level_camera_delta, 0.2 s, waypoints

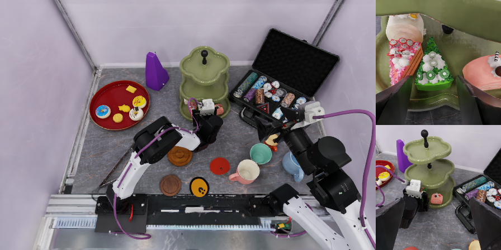R 225 576 359, -36 -4 93, 93 4 36, 87. L 38 916 583, -11 21 97, 99 0 12, 56. Camera 954, -3 87 49, 100 3 0

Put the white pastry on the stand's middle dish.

R500500500500500500500 L502490474500500500501
